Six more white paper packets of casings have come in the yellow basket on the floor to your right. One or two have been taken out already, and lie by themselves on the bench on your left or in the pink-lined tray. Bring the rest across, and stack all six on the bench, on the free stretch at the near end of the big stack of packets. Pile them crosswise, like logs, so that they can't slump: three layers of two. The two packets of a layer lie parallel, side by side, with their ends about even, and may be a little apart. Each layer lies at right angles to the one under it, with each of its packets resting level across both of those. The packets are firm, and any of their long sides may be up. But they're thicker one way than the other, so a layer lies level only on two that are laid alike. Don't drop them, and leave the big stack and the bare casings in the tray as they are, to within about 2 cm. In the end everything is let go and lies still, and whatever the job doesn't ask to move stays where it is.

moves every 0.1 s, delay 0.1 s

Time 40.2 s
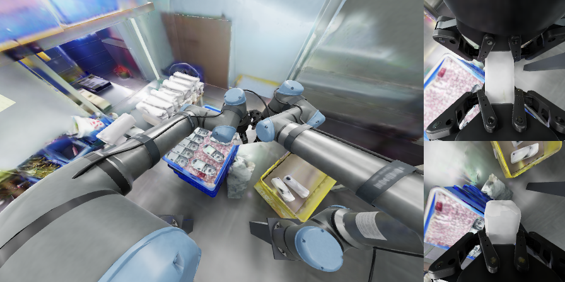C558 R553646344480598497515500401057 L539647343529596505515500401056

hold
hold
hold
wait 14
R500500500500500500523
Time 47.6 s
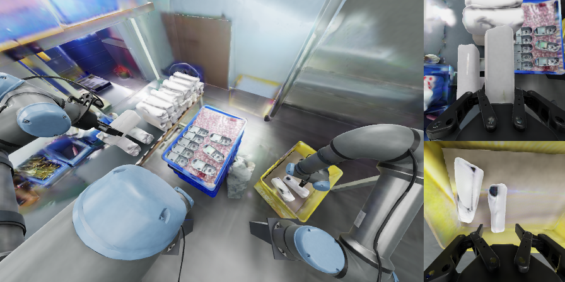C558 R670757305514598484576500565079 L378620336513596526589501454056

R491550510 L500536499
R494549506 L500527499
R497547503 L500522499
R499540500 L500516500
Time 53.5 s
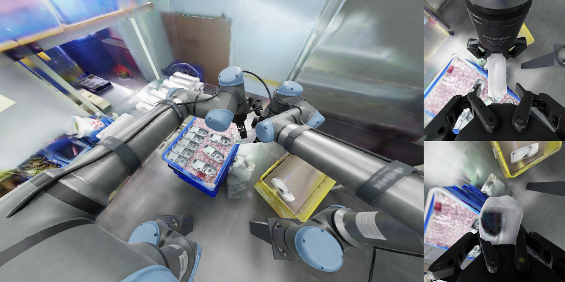C558 R553647344480598496514499401058 L533628341528596504514500401084

R500497501
R500498501
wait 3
L502506500
L503513500
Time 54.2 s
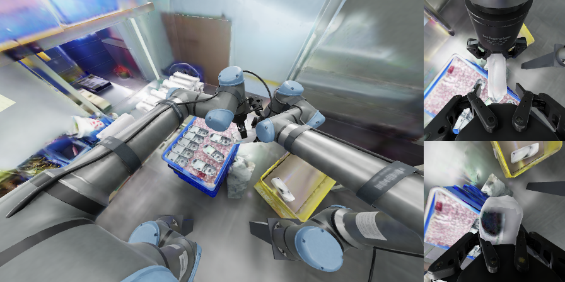C558 R553646344480598497514500401058 L533628341529596504514500401084

L507526500
L509534501
L511539501
L511539501
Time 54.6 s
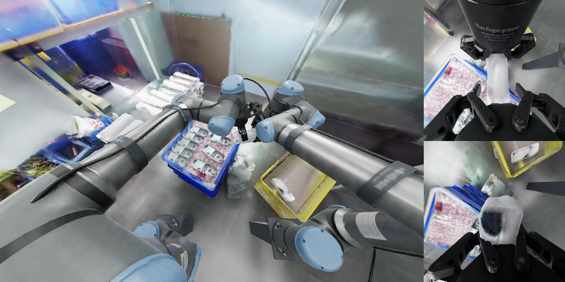C558 R553646344480598497514500401058 L537638342529596505514501401084

L509531500
L506524500
L502512500499499500460
L501507499499499500460
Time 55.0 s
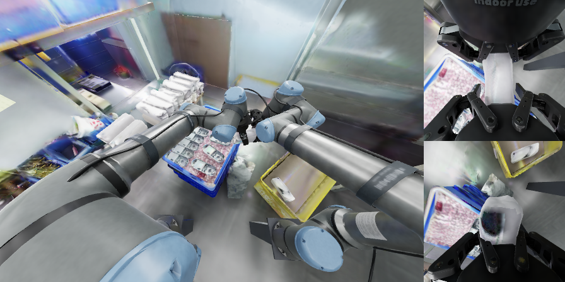C558 R553646344480598497514500401058 L539646342529596505514500401083

L500502499499500500460
L500501499500500500460
L500502499500500500460
L500502499499500500460
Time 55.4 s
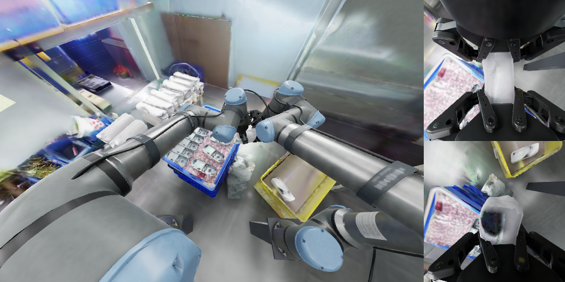C558 R553646344480598497515500401058 L539647342529596505515500401056

L499501499499500500460
hold
hold
hold
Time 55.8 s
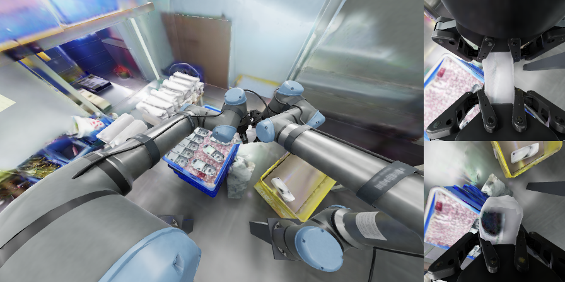C558 R553646344480598497515500401058 L539647342529596504515500401056

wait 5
R500500501500500500524
R500500501500500500524
R500500501500500500524
R500500500500500500517
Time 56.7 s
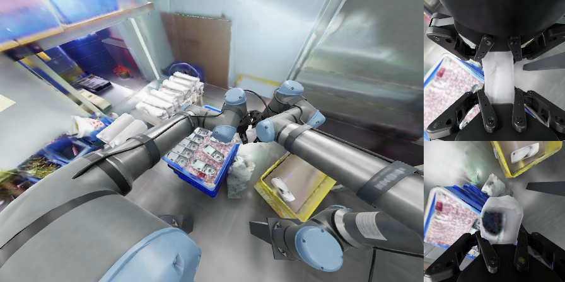C558 R553646344480598497514500401077 L539647342529596504515499401055

R500500500500500500505
hold
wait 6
R508500501 L493499499
R516500502 L486498498
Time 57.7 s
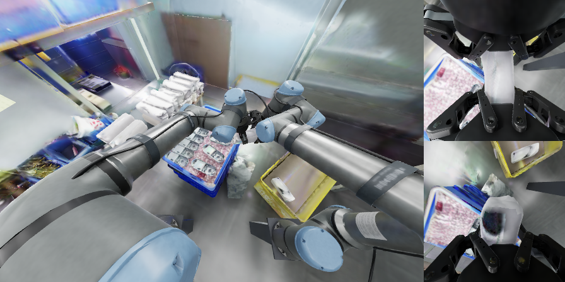C558 R553646344480598497515500401081 L539647342529596504515500401055

R534501505 L469496495
R544501506 L458496493
R558512501500494500500 L442490491500497500490
R562523495500488500500 L435485491500493500490
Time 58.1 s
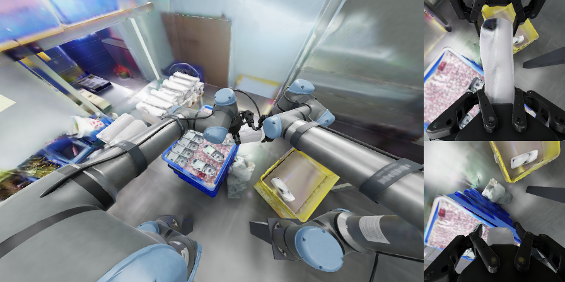C558 R568647346480598497516500401081 L525645340529596504516500401055

R558542483500478500500 L432475491500481500490
R548552476500472500500 L434469491500472500490
R540560469500468500500 L435465492500465500490
R539560469501469500500 L435464492500465500490
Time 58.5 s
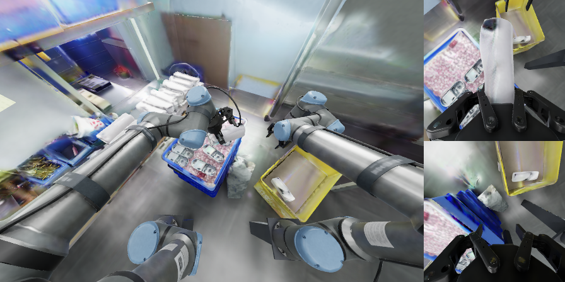C558 R586664339482598491546501411081 L501635337527596513544500410055

R539561469501469500500 L435464492500465500490
R539560469501469499500 L436463492500465500490
R539561469500468499500 L435463492500465500490
R539560468500469499500 L435463492499465500490
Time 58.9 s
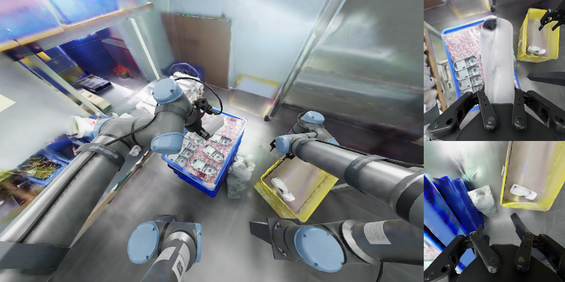C558 R600685328487598486576501436081 L478622334519596523578500438055

R539561469500469500500 L434464494500464500490
R539560468500469499500 L433466497500464500490
R539560469500468499500 L432470500500463501490
R539560468500468499500 L431472503500464500490
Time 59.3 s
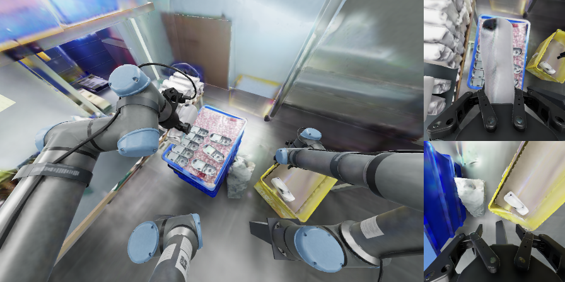C558 R614707317494598483595501470081 L454610333507596529598500478055

R539560469500469500500 L431477507500463500490
R539560468500469500500 L431480510500464500490
R539560469501469500500 L431484515499463500490
R538560469501469500500 L431487517499464500490
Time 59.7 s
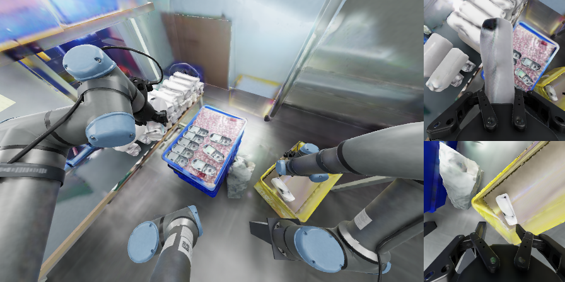C558 R628728306501598483600501509081 L429602336493596529597500523055

R533552472500473500500 L431493522500463500490
R529545475500476499500 L431496524500464500490
R520531483500484499500 L432500529500464500490
R514523487500488500500 L432502531500465500490
